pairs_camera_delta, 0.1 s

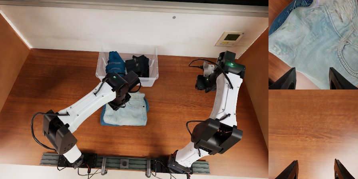R 341 -15 751, -2 22 98, 100 4 1, 41. L -81 72 750, -11 36 93, 75 -58 31, 41. Camera 893, 2 -45 -89

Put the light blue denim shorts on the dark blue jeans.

R: position x=+0 y=+0 z=+0 rotation rx=+0.0 ry=-0.1 rz=+0.0 grip=+1 | L: position x=-30 y=-8 z=-14 rotation rx=+1.4 ry=+2.5 rz=+6.7 grip=+1
